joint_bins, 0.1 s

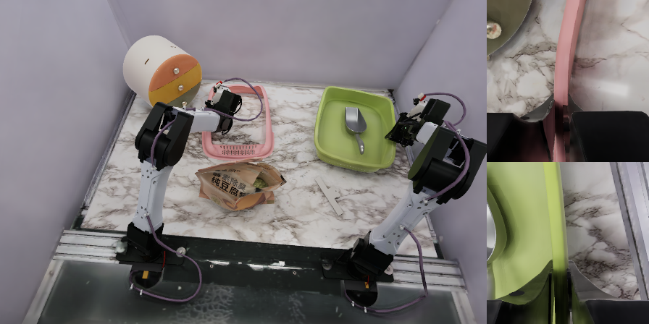R joints -27 114 77 -8 -17 -1, 465 -482 58, 72 -4 -69, -23 -95 -19, 13. L joints -24 125 82 -5 -44 -8, 504 212 33, 72 45 -53, 23 -87 -43, 9. Camera -184 27 827, 54 3 -84, 7 -100 1

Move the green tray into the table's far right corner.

128 128 128 128 128 128 0 128 128 128 128 128 128 0
